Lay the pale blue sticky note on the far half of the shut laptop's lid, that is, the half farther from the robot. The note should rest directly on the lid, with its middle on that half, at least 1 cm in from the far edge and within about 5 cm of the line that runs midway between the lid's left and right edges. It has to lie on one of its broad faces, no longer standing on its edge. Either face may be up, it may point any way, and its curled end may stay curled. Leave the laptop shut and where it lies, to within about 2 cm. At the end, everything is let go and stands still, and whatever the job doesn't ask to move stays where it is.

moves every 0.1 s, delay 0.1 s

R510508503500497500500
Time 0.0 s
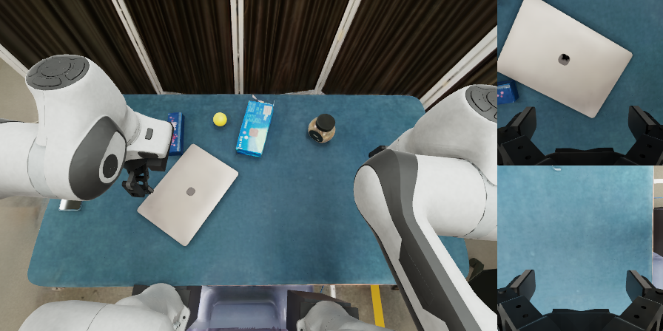C569 R572644289501600498491498400085e560559173 L447647300502600497493498400085e436559185

R521515505500495500500
R538529509500492500492
R547537512500488500492
R550542514501487501489
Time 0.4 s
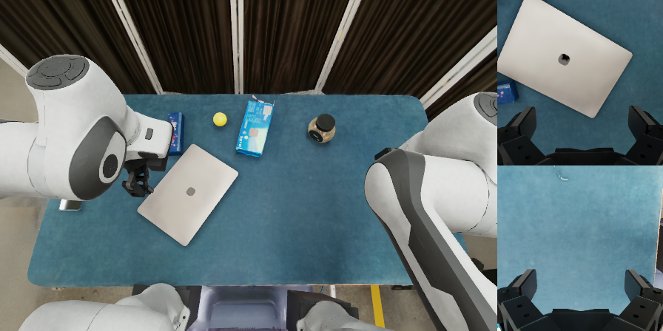C569 R583652291501600498501498400080e561557179 L447647300502600497493498400085e436559185

R548542513501488501495
R545542512501488500491
R544543512500488500494
R542547512500488500489
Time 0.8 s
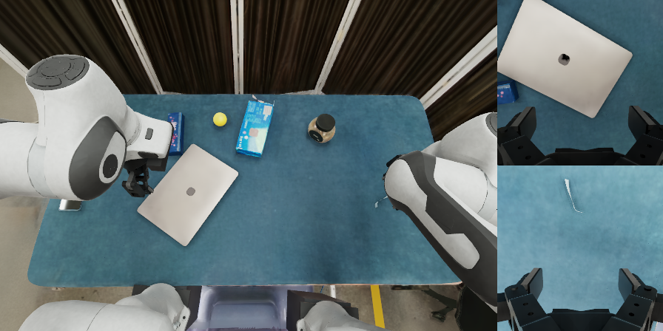C569 R602669296500600499519499402069e567552197 L447647300502600497493498400085e436559185

R541549512500488500495
R532549510501488500491
R527549509501488501495
R518542506501491501492
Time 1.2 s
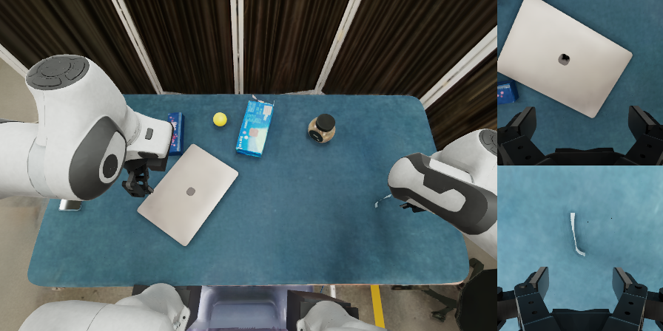C569 R617689300501600499536499407058e573553220 L447647300502600497493498400085e436559185

R512536505501493501500
R504525504501495500500
R501520502500496500500
R501511501
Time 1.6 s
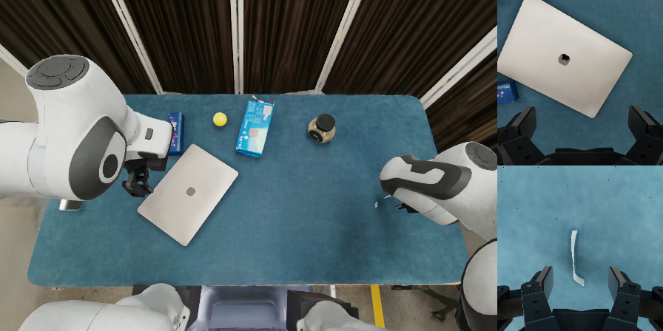C569 R621703301500600500545500411053e576557235 L447647300502600497493498400085e436559185

R501503501
R501499501
hold
hold
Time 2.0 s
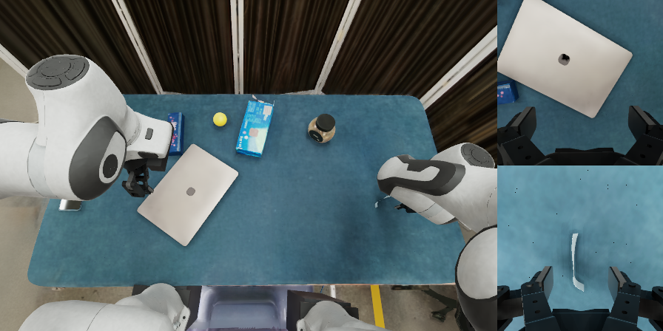C569 R621705302500600500546500411053e576558238 L447647300502600497493498400085e436559185

hold
hold
R498511504501500501483
R495521508501499501483
R497526508500499500476
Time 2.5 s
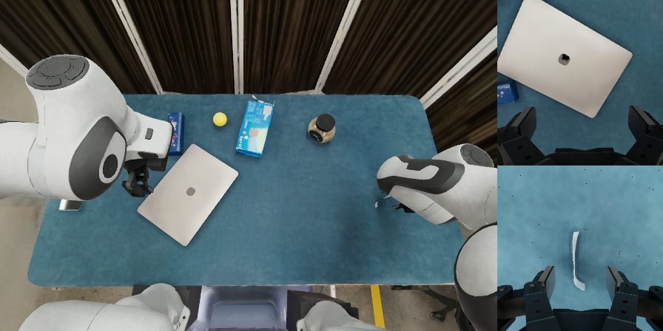C569 R621707302499600500547501411044e576559239 L447647300502600497493498400085e436559185

R500522504500499500486
R502509501501500500489
R502503500
R499501501500500500476
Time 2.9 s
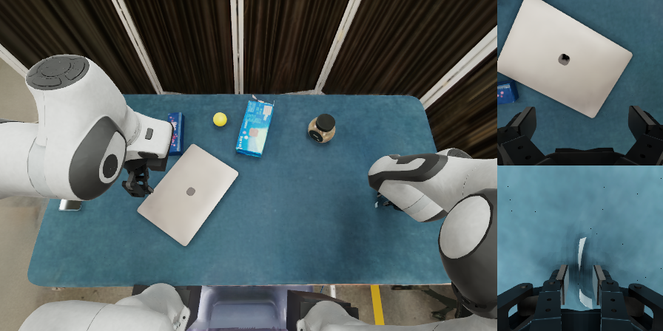C569 R620714304499600501547501412023e578563247 L447647300502600497493498400085e436559185

R499501501500500500478
R501500500500500500482
R501500500500500499491
hold
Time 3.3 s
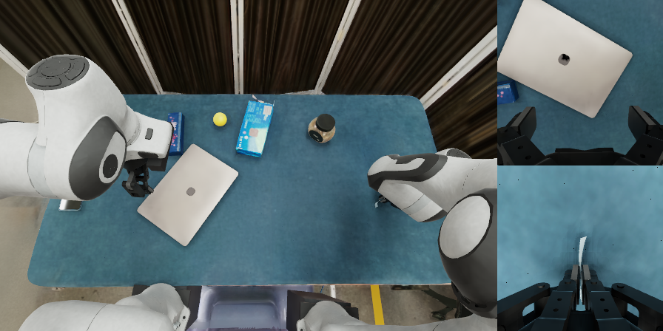C569 R620714304499600501547501412002e578563247 L447647300502600497493498400085e436559185

hold
hold
hold
hold
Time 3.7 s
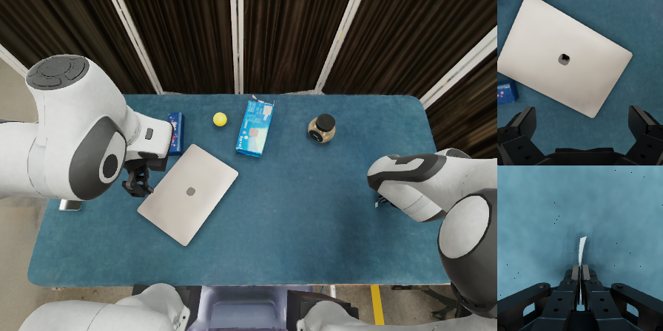C569 R620714304499600501547501412002e578563247 L447647300502600497493498400085e436559185

hold
hold
R500491500
R500482500
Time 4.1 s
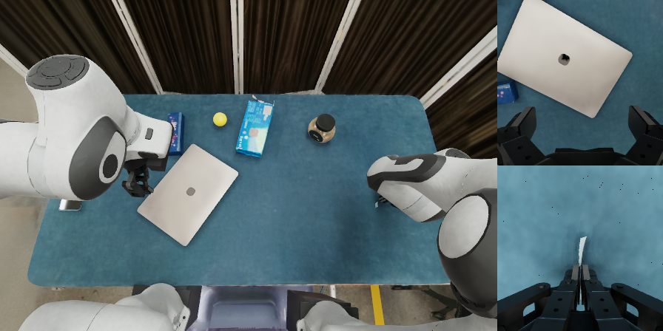C569 R620714304500600501547501412002e577562246 L447647300502600497493498400085e436559185

R499463500
R499451499
R499466498
R499489497
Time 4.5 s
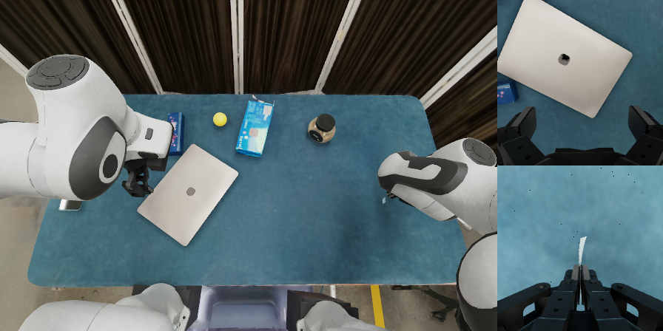C569 R620700304500600501547501412002e575557236 L447647300502600497493498400085e436559185

R500507498
R500504501
R499497502
hold
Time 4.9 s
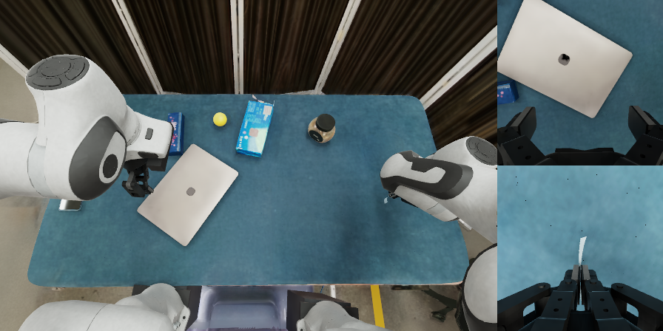C569 R620699304500600501547501412002e575556234 L447647300502600497493498400085e436559185

hold
hold
hold
hold
